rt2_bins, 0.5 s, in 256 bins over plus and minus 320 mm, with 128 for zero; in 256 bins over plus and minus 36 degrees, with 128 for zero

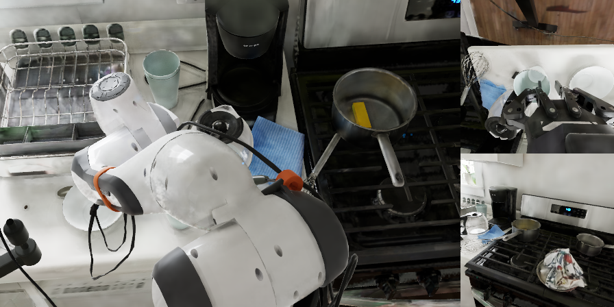R 439 235 116, 3 -12 -99, -15 98 -13, 40. Camera -202 42 1183, 58 4 -82, 7 -100 0

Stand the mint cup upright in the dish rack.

0 128 128 128 128 127 128 255
